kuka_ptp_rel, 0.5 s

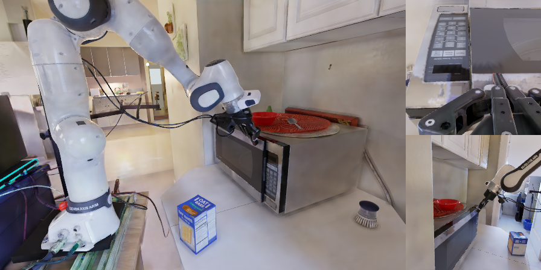R joints 34 -2 -25 -139 12 168 -14, 596 91 290, 48 14 -87, -23 97 3, 1. Camera 287 -615 537, 14 95 -27, 99 -15 -4

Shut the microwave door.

PTP_REL {A1 -0.11, A2 0.06, A3 0.11, A4 -0.07, A5 0.07, A6 0.27, A7 -0.04}
GRIP(0.0)
